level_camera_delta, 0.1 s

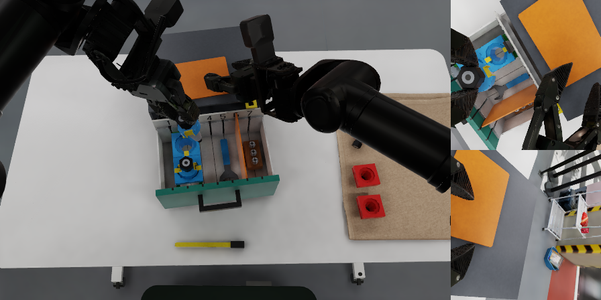R -16 681 486, -47 61 63, 85 14 51, 61. L -89 631 332, 28 96 -5, 89 -28 -37, 29. Camera 850, -1 92 39, 100 1 0

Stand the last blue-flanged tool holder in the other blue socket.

R500500500500500500499 L495514505502500517471
